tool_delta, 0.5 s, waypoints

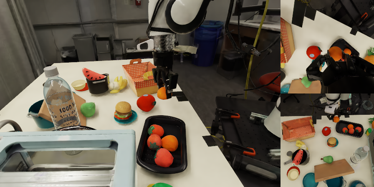R 88 315 541, 7 99 -15, 42 -17 -89, 49. Camera 439, -1 50 87, 100 2 0

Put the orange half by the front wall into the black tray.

R486569578502497511459
